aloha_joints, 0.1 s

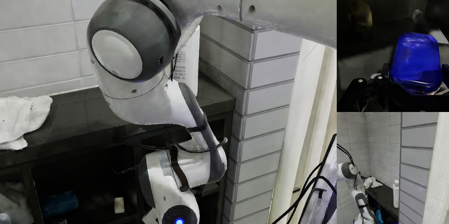R joints 5 82 -16 -102 -129 131 15, 457 -282 30, 45 -74 -50, -85 -53 1, 76. Camera 73 412 738, 43 -75 -51, -87 -50 0
[0.081, 1.437, -0.275, -1.788, -2.248, 2.293, 0.267, 0.86]

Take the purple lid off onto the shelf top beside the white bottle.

[0.101, 1.443, -0.297, -1.825, -2.385, 2.265, 0.355, 0.40]
